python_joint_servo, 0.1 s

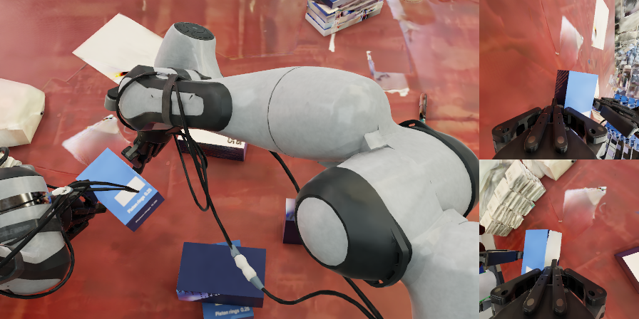R joints 16 42 23 -87 14 129 -29, 549 183 115, -18 40 -90, 77 -52 -38, 0. L joints -13 0 10 -154 -114 156 49, 466 254 88, 54 -39 -74, 63 -40 67, 0. Camera -13 -47 953, 58 2 -82, 3 -100 0
right.servo_j([0.282, 0.725, 0.400, -1.520, 0.239, 2.253, -0.503])
right.gripper.move(0.000)
left.servo_j([-0.220, 0.003, 0.170, -2.680, -1.993, 2.722, 0.862])
left.gripper.move(0.000)

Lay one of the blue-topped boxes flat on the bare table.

right.servo_j([0.325, 0.786, 0.412, -1.486, 0.219, 2.246, -0.528])
left.servo_j([-0.233, -0.019, 0.157, -2.686, -2.106, 2.700, 0.966])
